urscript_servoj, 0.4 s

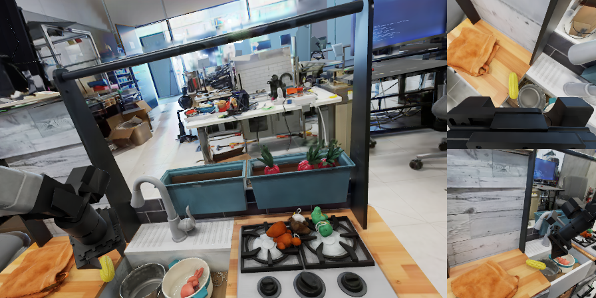R joints 2 144 94 -13 -20 -33, 515 56 193, 42 36 -83, 64 -77 0, 47. Camera 203 -352 573, 90 23 -38, 16 -97 -20
servoj([0.0396, 2.5046, 1.6372, -0.2193, -0.3507, -0.5699])
rq_move(92)

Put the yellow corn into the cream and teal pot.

servoj([0.0787, 2.5374, 1.7135, -0.2947, -0.3915, -0.6508])
rq_move(90)
